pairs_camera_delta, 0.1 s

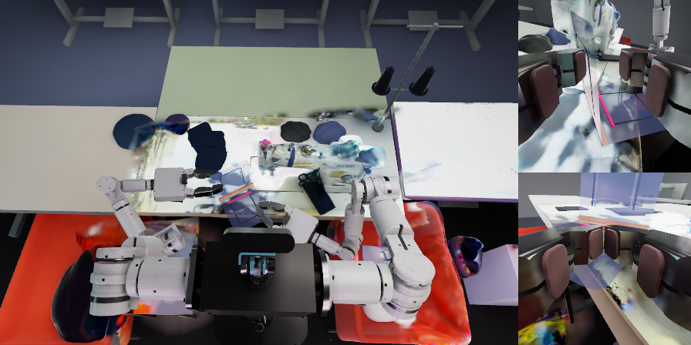R -6 161 1462, -83 -42 37, 55 -74 38, 17. L -172 42 1380, 98 -4 21, 16 80 -58, 55. Camera 1393, -1 -46 -89

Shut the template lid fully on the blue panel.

R: position x=+0 y=+0 z=+0 rotation rx=+0.0 ry=+0.1 rz=-0.1 | L: position x=+6 y=+7 z=-7 rotation rx=+4.9 ry=+0.8 rz=+0.1 grip=-1
